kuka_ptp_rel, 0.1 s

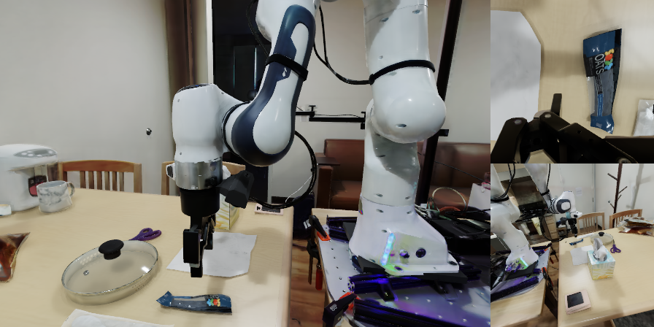R joints -7 9 28 -151 -12 159 27, 394 171 95, 0 1 -100, -8 100 1, 88. Camera 233 599 408, 17 -96 -23, -99 -17 1

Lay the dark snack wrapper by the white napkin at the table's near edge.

PTP_REL {A1 0.19, A2 0.58, A3 -0.24, A4 0.24, A5 -0.60, A6 0.30, A7 0.24}
GRIP(86.8)
